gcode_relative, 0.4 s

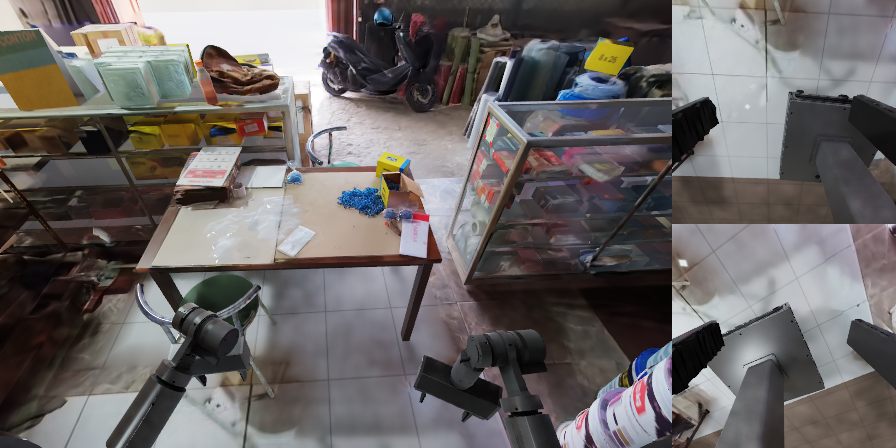R 328 -257 99, 0 0 -100, -42 -91 0, 96. L 393 298 102, 0 0 -100, 12 -99 0, 96. Base. Camera 58 0 965, 73 1 -68, 0 -100 -1

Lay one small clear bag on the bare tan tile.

T1 G91 G1 X0.0 Y0.0 Z0.0 A0.0 B0.0 C0.0 S96.0
M100 (base) 8.2 0.0 0.0
